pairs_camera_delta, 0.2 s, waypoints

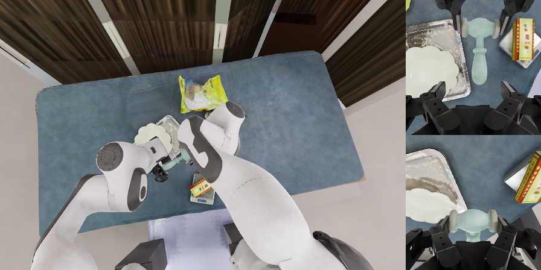R -66 79 880, -50 47 73, 51 84 -20, 66. L -164 110 833, 17 18 97, 52 82 -24, 85. Camera 1009, 0 -23 -97

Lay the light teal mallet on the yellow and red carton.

R: position x=+75 y=+58 z=-4 rotation rx=+3.0 ry=+2.1 rz=-1.4 grip=-40 | L: position x=-42 y=+10 z=-55 rotation rx=+0.8 ry=-0.6 rz=+0.0 grip=-1
